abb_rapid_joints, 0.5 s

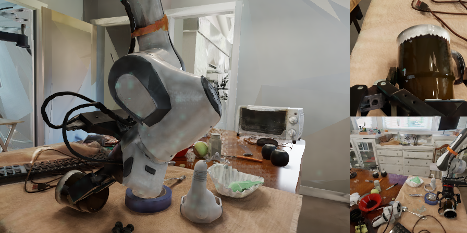R joints -12 21 3 -142 49 121 18, 352 94 44, -26 72 -64, 94 34 0, 84. Camera 159 -368 262, 69 72 -10, 73 -69 4
MoveAbsJ [-12.3,20.6,3.1,-142.0,49.4,121.4,18.1], vmax, fine, tool0;
g_MoveTo 84.0;

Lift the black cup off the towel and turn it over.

MoveAbsJ [-12.0,19.7,2.9,-142.6,48.9,121.4,18.3], vmax, fine, tool0;
g_MoveTo 84.4;
